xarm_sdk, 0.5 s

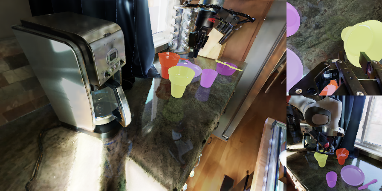R 501 -75 193, 2 24 -97, 10 96 24, 33. Camera 270 537 428, 52 -60 -61, -75 -66 1
arm.set_servo_cartesian([500.9, -75.5, 192.9, 165.9, -0.4, 174.0])
arm.set_gripper_position(316)

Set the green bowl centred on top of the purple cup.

arm.set_servo_cartesian([502.3, -62.5, 136.0, 166.0, -0.3, 174.0])
arm.set_gripper_position(314)
